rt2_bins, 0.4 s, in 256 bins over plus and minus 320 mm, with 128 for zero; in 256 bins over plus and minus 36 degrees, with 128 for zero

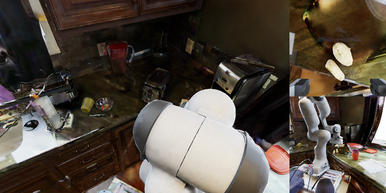R 270 -41 86, -22 6 -97, -28 -96 0, 78. Camera -190 21 846, 64 30 -70, 43 -90 1

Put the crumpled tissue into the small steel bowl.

0 127 128 119 129 128 130 0
